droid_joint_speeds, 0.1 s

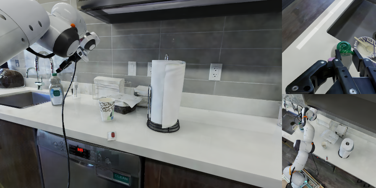R joints 6 52 44 -54 13 89 81, 527 497 241, -54 50 -68, 68 73 -1, 28. Camera 12 -460 312, 84 50 -22, 52 -85 3

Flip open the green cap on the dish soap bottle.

[-0.01, 0.04, 0.04, 0.03, -0.04, -0.02, 0.03, 0.99]
